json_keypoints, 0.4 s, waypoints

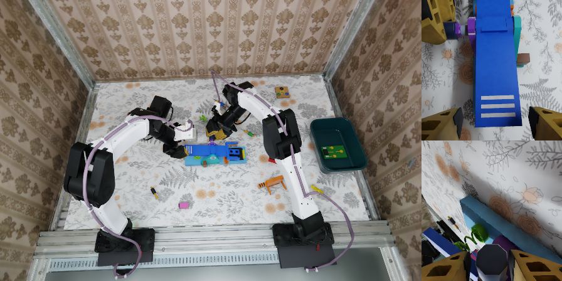R 378 -7 66, -35 66 -67, 2 -70 -71, 33. L 313 92 110, 1 -55 -83, -100 -2 0, 55. Camera -138 -9 939, 49 1 -87, -3 -100 -2
{"right": {"points": [420.3, -85.7, 145.7, 377.8, 12.1, 84.6, 378.8, -25.1, 47.2]}, "left": {"points": [311.5, 158.1, 209.7, 275.3, 91.2, 109.6, 350.7, 92.4, 109.9]}}

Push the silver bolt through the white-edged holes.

{"right": {"points": [420.3, -85.7, 145.7, 378.0, 6.3, 78.8, 378.7, -19.3, 53.0]}, "left": {"points": [311.5, 158.1, 209.8, 275.2, 91.2, 109.6, 350.8, 92.4, 109.9]}}
